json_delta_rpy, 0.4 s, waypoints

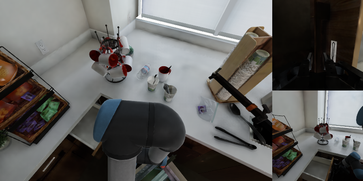R 460 -21 -90, 42 27 -86, 73 47 50, 23. Camera 147 4 817, 52 -30 -80, -49 -87 0

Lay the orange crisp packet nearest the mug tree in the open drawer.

{"arm": {"position": {"x": -15.8, "y": -9.3, "z": 16.4}, "rotation": {"roll": -0.1, "pitch": 0.1, "yaw": 0.0}, "grip": 0.28}}
